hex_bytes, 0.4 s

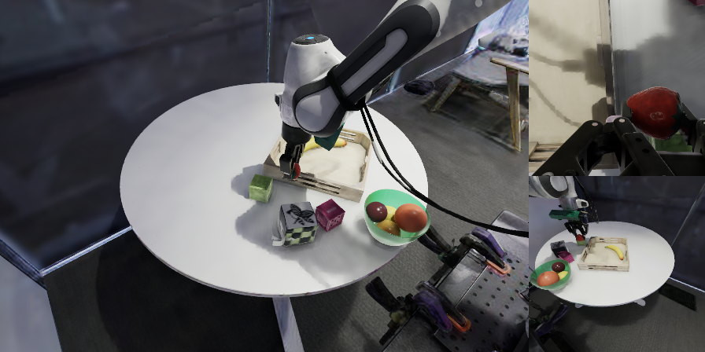R 77 537 564, -3 100 -1, -44 -2 -90, 46. Camera 630, 0 71 71, 100 0 0

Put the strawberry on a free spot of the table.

522C537FA7F87EE397EEA
